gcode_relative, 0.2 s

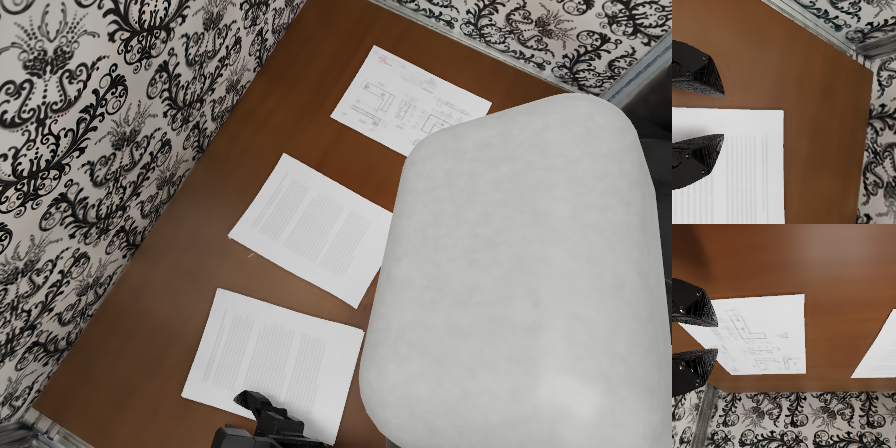R 80 -447 82, 86 -2 -51, 51 -4 86, 21. L 258 250 48, 65 15 -75, 22 -98 0, 38. Camera 163 54 886, 12 -22 -97, -87 -49 0

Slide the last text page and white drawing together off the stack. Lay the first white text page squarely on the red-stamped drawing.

T1 G91 G1 X22.8 Y21.2 Z3.9 A6.2 B1.7 C-4.9 S21.6
T2 G91 G1 X-0.2 Y-0.4 Z0.0 A0.0 B0.0 C0.0 S38.1
